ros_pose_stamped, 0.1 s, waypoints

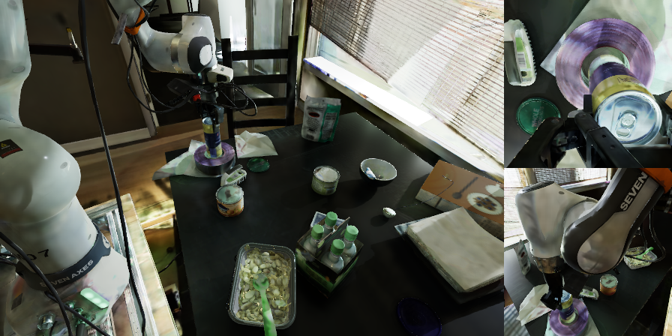R 436 355 162, 0 0 -100, -20 98 0, 58. Camera 156 -401 641, 39 66 -65, 86 -52 -1
pose: {position: {x: 0.4361, y: 0.3550, z: 0.1624}, orientation: {x: -0.102, y: 0.995, z: -0.002, w: 0.001}}
gripper: {position: 0.0577}

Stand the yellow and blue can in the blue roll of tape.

pose: {position: {x: 0.4370, y: 0.3555, z: 0.1501}, orientation: {x: -0.099, y: 0.995, z: 0.000, w: -0.001}}
gripper: {position: 0.0176}
